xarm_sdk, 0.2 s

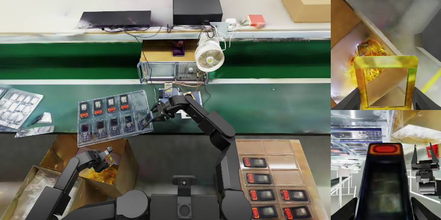R 486 165 899, -23 85 -48, -96 -26 0, 53. L 262 424 763, 23 -21 -95, -79 -61 -6, 53. Camera -123 48 1860, 56 3 -83, 2 -100 -3
right.set_servo_cartesian([486.4, 164.8, 898.5, -179.9, 61.4, -74.7])
right.set_gripper_position(453)
left.set_servo_cartesian([262.0, 424.5, 762.7, -176.6, -17.6, -53.4])
left.set_gripper_position(446)

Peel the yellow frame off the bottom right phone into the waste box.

right.set_servo_cartesian([486.3, 164.9, 898.5, -179.9, 61.4, -74.7])
right.set_gripper_position(356)
left.set_servo_cartesian([248.3, 441.6, 735.7, -176.1, -14.2, -51.7])
left.set_gripper_position(424)
